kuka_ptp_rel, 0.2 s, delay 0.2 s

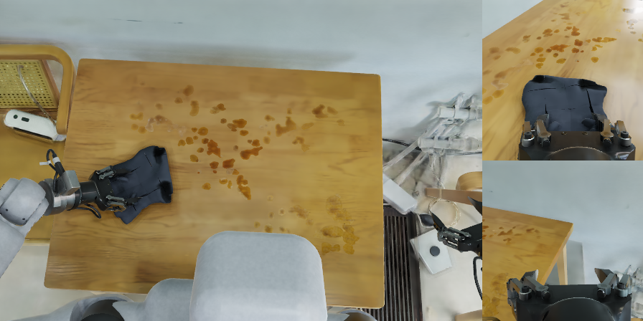R joints -132 53 109 123 51 -33 -52, 296 -442 181, 75 32 -58, 38 -92 -1, 88. L joints 122 -13 -66 -115 -43 9 43, 348 254 18, 33 -66 -67, -90 -44 -2, 64. Camera -22 -18 1414, 30 2 -95, 5 -100 0

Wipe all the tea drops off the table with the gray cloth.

L: PTP_REL {A1 1.09, A2 7.79, A3 1.30, A4 4.10, A5 -4.34, A6 -4.44, A7 -0.42}
L: GRIP(57.1)
